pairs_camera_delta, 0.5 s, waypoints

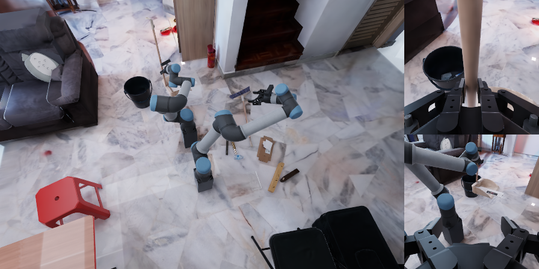R 358 -276 1440, -77 -18 61, 51 -74 43, 85. L -370 -603 1877, -55 -18 82, 73 -58 36, 17. Camera 1945, 0 -50 -86

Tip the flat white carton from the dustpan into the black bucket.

R: position x=+0 y=+0 z=+0 rotation rx=+0.0 ry=+0.1 rz=-0.1 grip=-1 | L: position x=-195 y=-69 z=-27 rotation rx=-2.5 ry=-8.0 rz=-7.5 grip=-17
